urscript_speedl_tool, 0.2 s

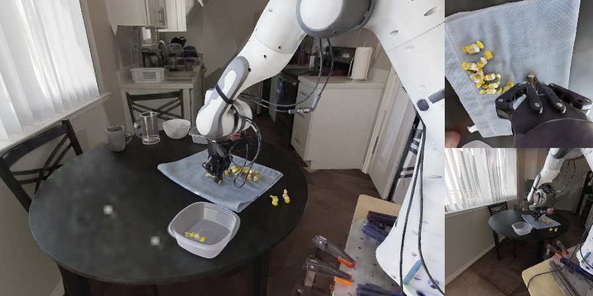R -17 486 796, 0 100 0, -77 1 -64, 14. Camera 509, 0 41 91, 100 0 0

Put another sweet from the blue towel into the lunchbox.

speedl(in_tool([0.011, 0.008, -0.114, 0.00, 0.01, -0.02]), a=5)
rq_move(255)
